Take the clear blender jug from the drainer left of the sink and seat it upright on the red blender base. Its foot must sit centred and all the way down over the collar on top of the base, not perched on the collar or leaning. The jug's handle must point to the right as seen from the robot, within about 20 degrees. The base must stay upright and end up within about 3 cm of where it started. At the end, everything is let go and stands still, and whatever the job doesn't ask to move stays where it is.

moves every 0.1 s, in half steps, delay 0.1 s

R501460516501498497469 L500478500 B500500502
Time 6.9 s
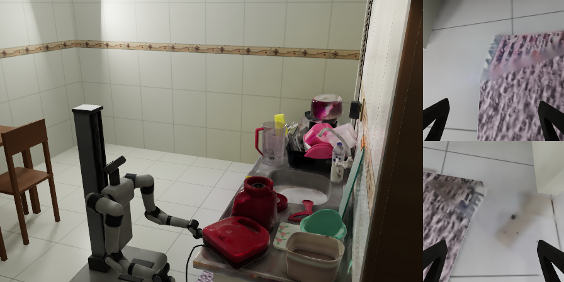C520 R474876620566567465470480407089e366821667 L518873757575565492470523407089e403820781

R506420538501496496469 L497460499
R507400544503494495483 L497446499
R504408547503494497500 L495452504
R497416545503494497500 L495454504
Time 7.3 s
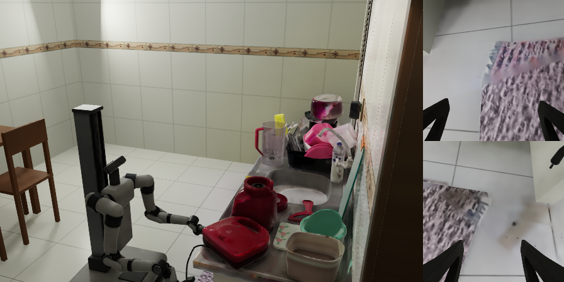C520 R475859625568565467472481406057e364821667 L519864756576564491470522407089e403820782

R500412548503494497500e500506515 L496454501
R502410546503496497500e509504516 L497452503e499500498
R505408549503496495500 L497450503e501500497
R506406546503494495500 L498450501
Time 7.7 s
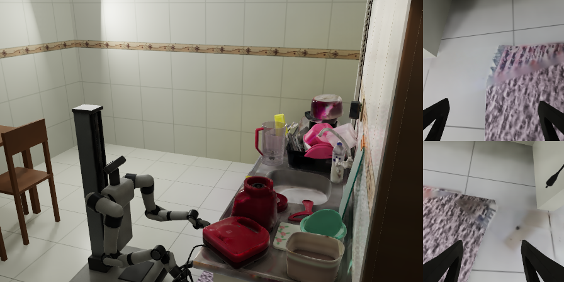C520 R475840635571564470475483405057e365822668 L519851758576565493471523407089e403819783

R508398546502494493500 L496454495
R510394545502494493500 L499448496
R509398550503494495500 L499446496
R508396546502494493500 L497448499
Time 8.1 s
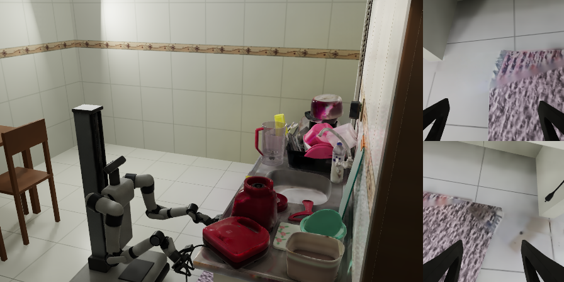C520 R475821643573563473477485404057e371820668 L518841757576565492471523407089e405818783

R509394548504494492500 L497450499
R508396546502494493500 L497450499
R511396549501490489500 L497448499
R503434524501496496500 L497470499
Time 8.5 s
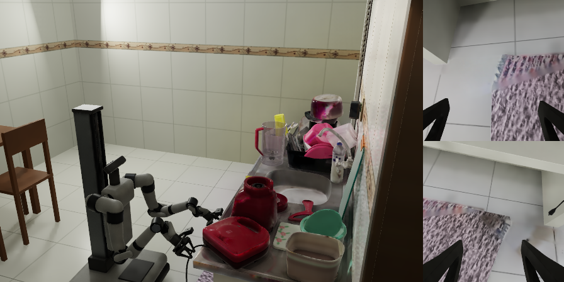C520 R478801654578559479482489402057e378815668 L519830757576564492471523407089e408815784

R499434523 L496468499
R503414535500494492500 L497454499
R501428529502496499500 L497468499
R501426525501496497500 L497466499
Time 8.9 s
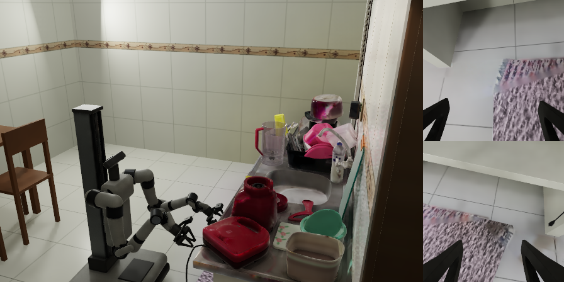C520 R478791657580557480484489402057e380808669 L519823757577564492471523407089e408808784

R498446520501500504500 L494480500
R500430527501498497500 L496466499
R498448520503500503500 L494482502
R500428527501498497500 L498466501
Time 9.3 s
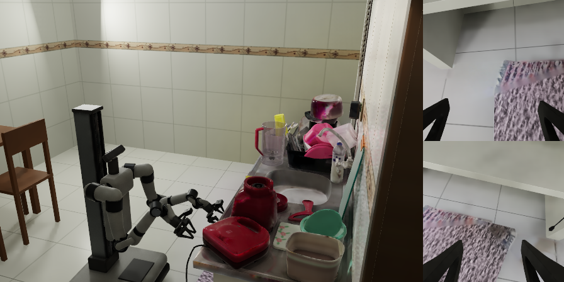C520 R478779663581556483486490402057e380797671 L519817757577564492471523407089e406798784

R497448518501500504500 L496478499
R500430527501498497500 L495466497
R497448518501500502500 L493480498
R499430530503498501500 L495466497
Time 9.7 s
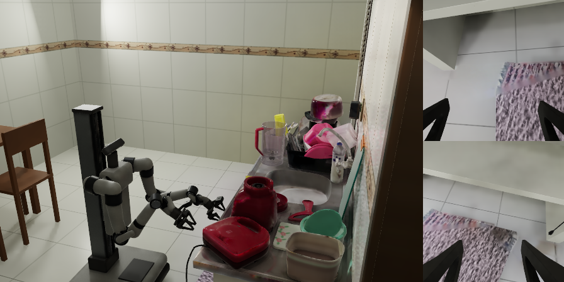C520 R478770667582555484487491401057e381788674 L519811757577564492471523407089e405789784

R502412533502496493500 L493458498
R501430529503496501500 L496466499
R500426525501498497500 L497462499
R497446518501500504500 L495478497
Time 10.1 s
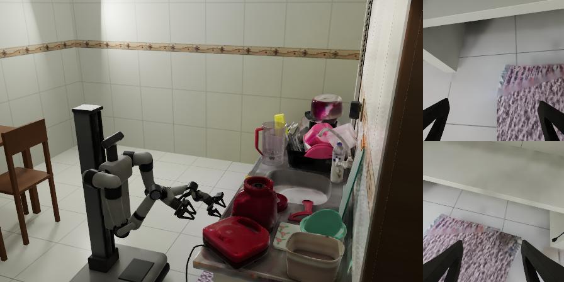C520 R479758672583553486489491401057e381778677 L519804757576564492471523407089e405779784

R498430528503498503500 L495466497
R502412533500496494500 L493458498
R500428527503498501500 L495466497
R500424525501498497500 L495462497
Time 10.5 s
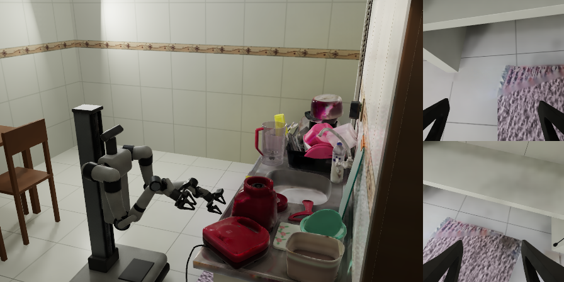C520 R479746679585552490492493401057e382769680 L519797757576564492471523407089e404770783

R497444516501500504500 L495476497
R500432527502498499500 L497466499
R499448517501500504500 L493480498
R499428530503496501500 L495464497
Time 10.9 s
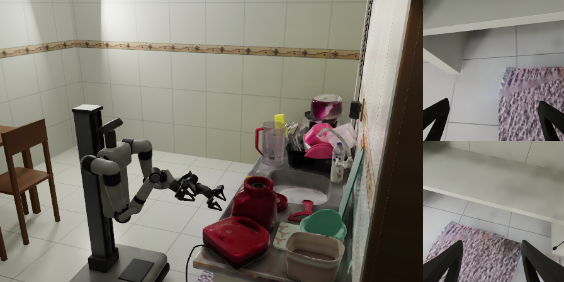C520 R479735682585551490493494400057e382759682 L520792757576564492471523407089e403760783

R501414535503496495500 L493456498
R500430527503498501500 L495466497
R499424523501498502500 L495462497
R501412531500498494500 L495454497
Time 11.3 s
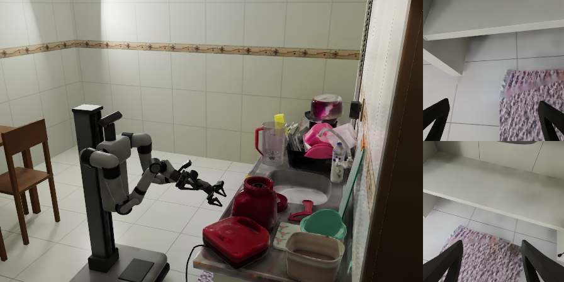C520 R480723687586550492494494400057e384749686 L519785758576564492471523407089e403750783

R498430528503498501500 L497464497
R501426525502498499500 L495462497
R498452513500500506500 L495476497
R498430526501496504500 L495464497e493442485
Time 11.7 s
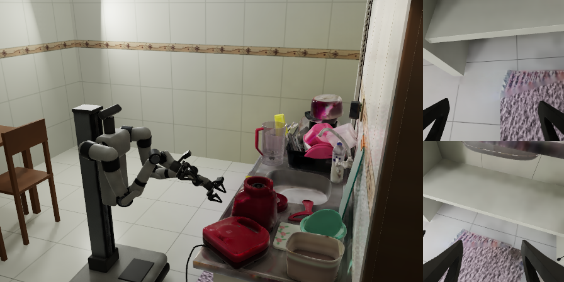C520 R480711693588548495497495400057e385738689 L520778758576564492471523407089e402741782

R501412535503496495500 L492454496e494440487
R500428527503498501500 L493466492
R501426523501498504500 L496460495
R501416531501498497500 L495454497
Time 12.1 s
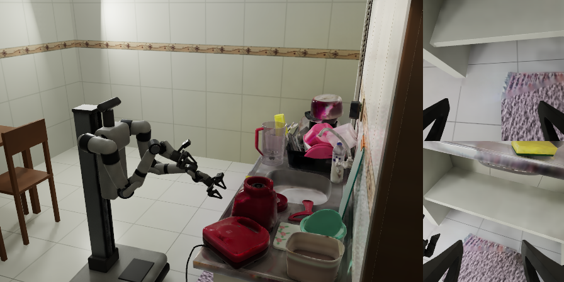C520 R480699698588547497498496400057e386728692 L519771757576564492471523407089e402731780

R500430525501498502500 L495464497
R500426525501498504500 L495462497
R501414531501498497500 L494454500
R498428526503496501500 L497464497
